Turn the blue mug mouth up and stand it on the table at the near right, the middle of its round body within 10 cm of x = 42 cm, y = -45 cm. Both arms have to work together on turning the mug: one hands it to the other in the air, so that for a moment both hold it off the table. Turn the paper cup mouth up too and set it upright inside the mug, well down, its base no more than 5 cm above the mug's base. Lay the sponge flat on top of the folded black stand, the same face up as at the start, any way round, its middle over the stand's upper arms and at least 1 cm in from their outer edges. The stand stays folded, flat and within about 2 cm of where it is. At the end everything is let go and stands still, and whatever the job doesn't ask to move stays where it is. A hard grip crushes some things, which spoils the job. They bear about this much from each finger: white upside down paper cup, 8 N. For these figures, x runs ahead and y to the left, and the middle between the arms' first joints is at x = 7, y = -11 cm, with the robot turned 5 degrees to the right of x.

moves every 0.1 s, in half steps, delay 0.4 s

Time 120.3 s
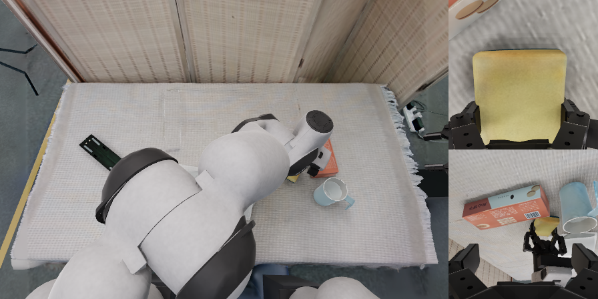C566 R636657318432571520471500404085e596559235 L554710326499600500448500415061e481580262

L296490494499504496490
L305494492500506493490
L312492492501506492490
L318488493501506492490
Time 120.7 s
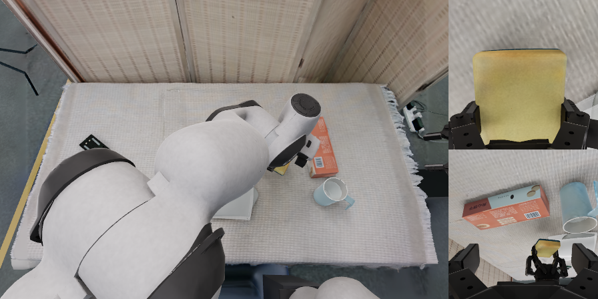C566 R636657318432571520471500404085e596559235 L537697329498600500450499414061e471569257

L319486495504504492490
L320486496504504492490
L322488498506506491490
L323488499506506491490
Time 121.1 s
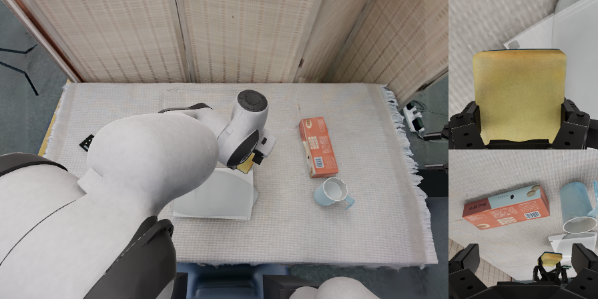C566 R636657318432571520471500404085e596559235 L507697330496600498450497414061e459561254

L324490501506506491490
L325490503505506494490
L325490505505506494490
L326492507507504492490
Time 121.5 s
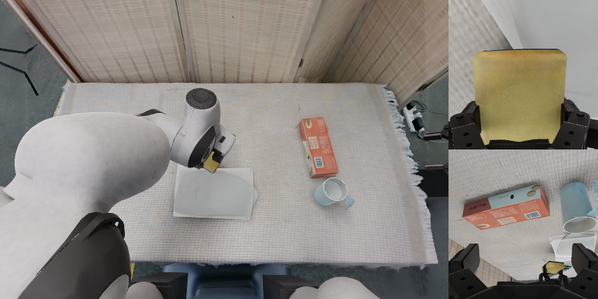C566 R636657318432571520471500404085e596559235 L478697330497600498450496414061e450557251

L327492509507504492490
L326494510508506494490
L325494513506506495490
L326494514508506497490
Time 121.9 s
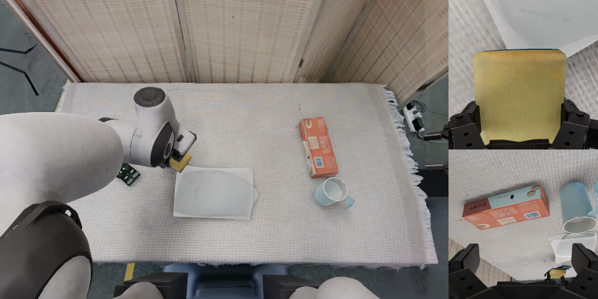C566 R636657318432571520471500404085e596559235 L450697331497600497450496414061e441554249

L325496520508506497490
L323498524508506497490
L340522526505506496490
L355546526503506498490
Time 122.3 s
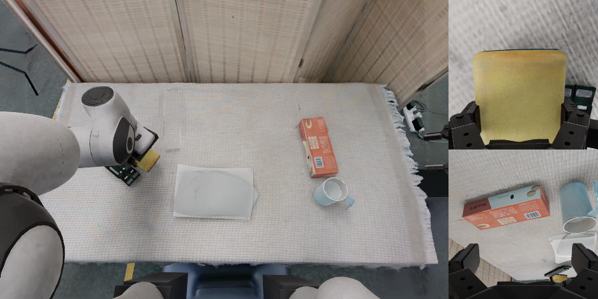C566 R636657318432571520471500404085e596559235 L423696331499600497450497413061e435554249

L408576523500506497490
L451596524502506499490
L483592528502506499490
L499580528504506499490
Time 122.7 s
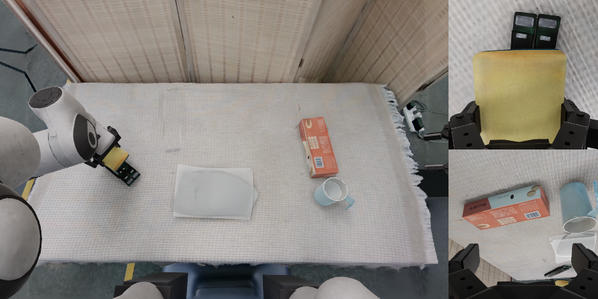C566 R636657318432571520471500404085e596559235 L397695331499600500450499413061e428555250

L499552528504506499490
L493530525507504500490
L489514523507504500490
L488506521509504498490
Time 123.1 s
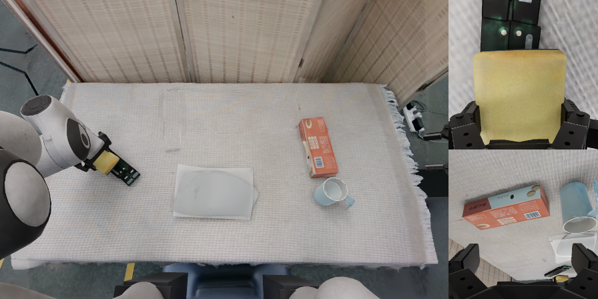C566 R636657318432571520471500404085e596559235 L388705331500600497450498414061e425560259

L490504520509504498490
L491506519507504500490
L494506515504504499490
L497508510
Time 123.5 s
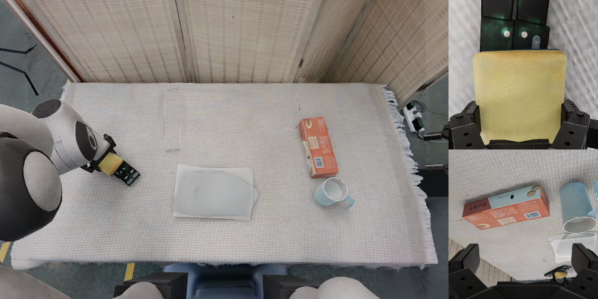C566 R636657318432571520471500404085e596559235 L389710332500600497449497414061e425563263

L500506507
L500504503
hold
hold
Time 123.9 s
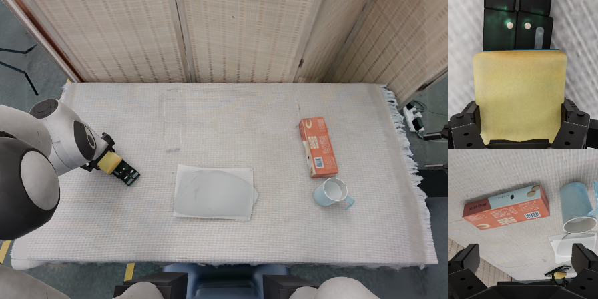C566 R636657318432571520471500404085e596559235 L388709334500600499448499414061e424563263

hold
hold
L502498499500500500524
L502498499500500500524
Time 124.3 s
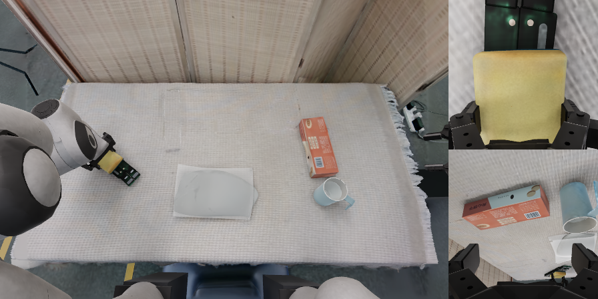C566 R636657318432571520471500404085e596559235 L388710334500600500448500415061e424564264

L502498499500500500524
L502498499500500500518
L502498499500500500509
hold
L502480499
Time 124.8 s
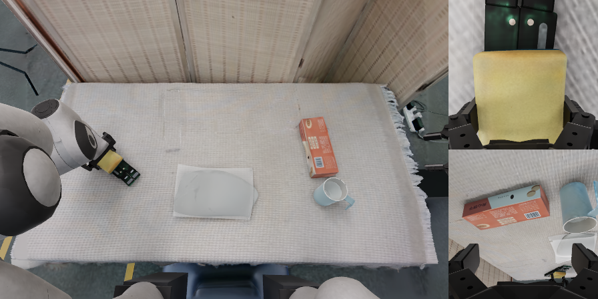C566 R636657318432571520471500404085e596559235 L388710334500600500448500415072e424564264

L502462499
L500428497
L501398494
L502378489
L504368485
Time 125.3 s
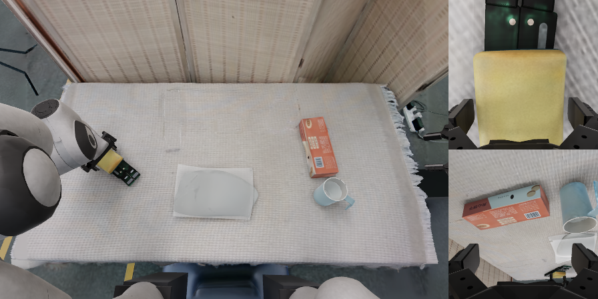C566 R636657318432571520471500404085e596559235 L388710335500600500448500415085e424563263

L507386482
L507408480496496501500
L509446478496494501500
L508474477493494500500
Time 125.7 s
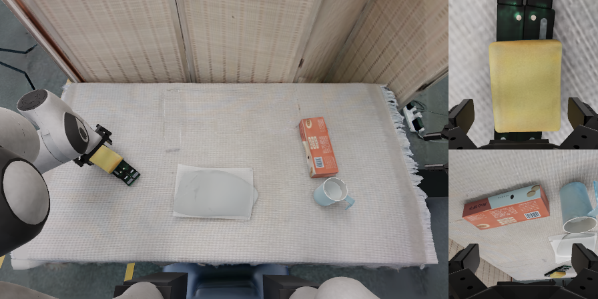C566 R636657318432571520471500404085e596559235 L387699337500600502446502416085e425559257

L507494475491494502500
L507500475491496502500
L506500478492496503500
L505498479494496502500
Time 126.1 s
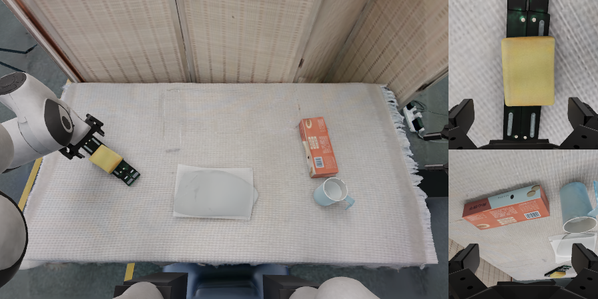C566 R636657318432571520471500404085e596559235 L387686337501600504446503416085e426555248

L505498484494496502500
L503496488
L502494493
L500494497
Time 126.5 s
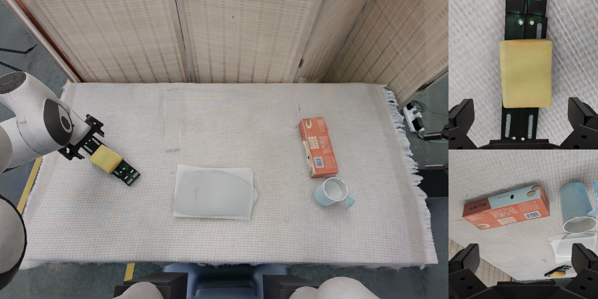C566 R636657318432571520471500404085e596559235 L387686336501600502447502415085e426554248

L500496497
L500498500
hold
hold
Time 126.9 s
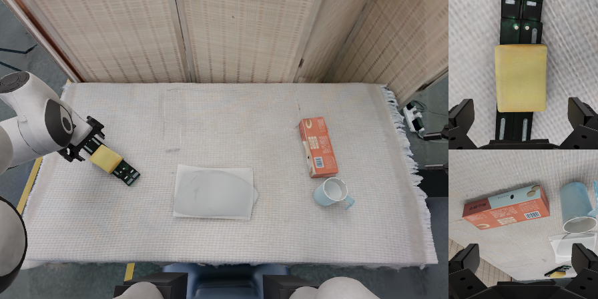C566 R636657318432571520471500404085e596559235 L388686334500600500448500415085e426554247

hold
hold
hold
hold
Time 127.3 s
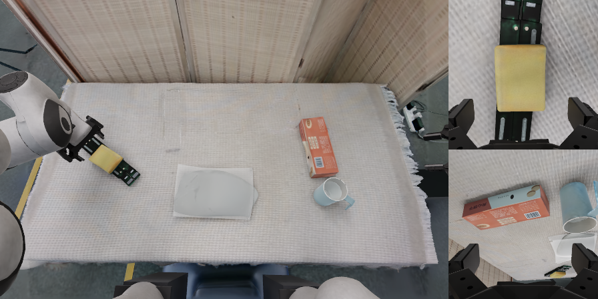C566 R636657318432571520471500404085e596559235 L388685334500600500448500415085e426554246

hold
hold
hold
hold
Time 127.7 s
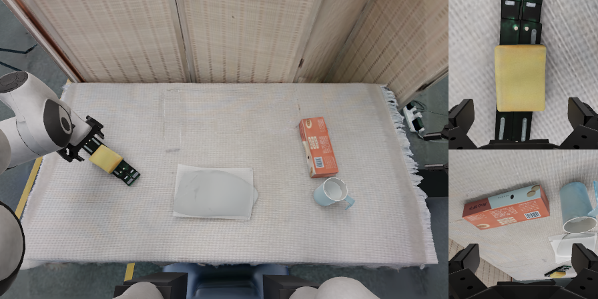C566 R636657318432571520471500404085e596559235 L388685334500600500448500415085e426554246

hold
hold
hold
hold
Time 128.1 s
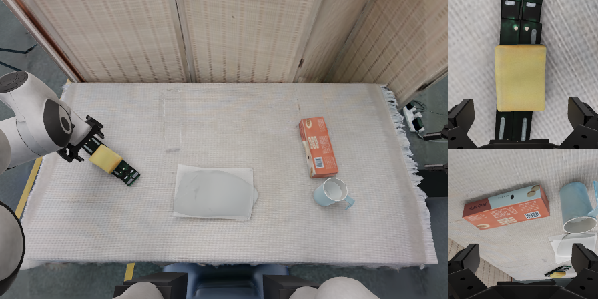C566 R636657318432571520471500404085e596559235 L388685334500600500448500415085e426554246

done
